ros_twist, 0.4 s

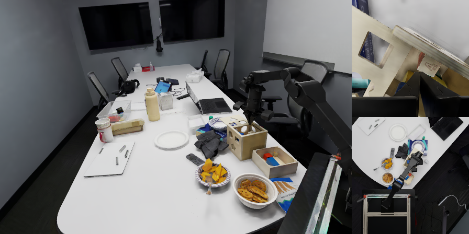R 432 -289 153, 9 -6 -99, -100 2 -10, 0. Camera 83 550 602, 67 -62 -41, -71 -70 -10

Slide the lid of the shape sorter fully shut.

twist: {linear: {x: 0.020, y: -0.009, z: 0.042}, angular: {x: -0.19, y: -0.05, z: 0.66}}
gripper: {position: 0.000}
